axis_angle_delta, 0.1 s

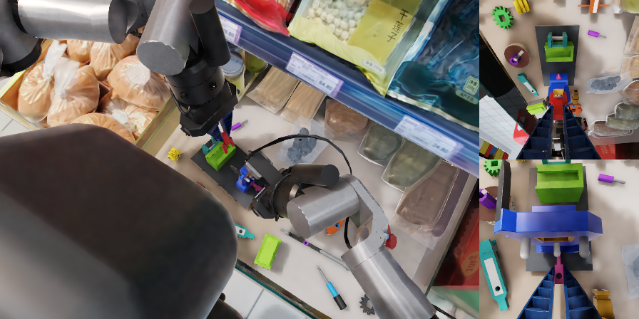R 322 -40 42, 7 47 -88, 98 -17 -1, 10. L 341 72 195, -4 -25 -97, 99 -17 0, 12. Camera 112 -112 886, 28 18 -94, 54 -84 0

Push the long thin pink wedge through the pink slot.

right position: 0.0 0.1 0.1; rotation: -0.04 0.99 -0.14 0.5; gripper: 2.5
left position: 0.0 0.0 0.0; rotation: -0.47 -0.77 -0.43 0.1; gripper: 0.0
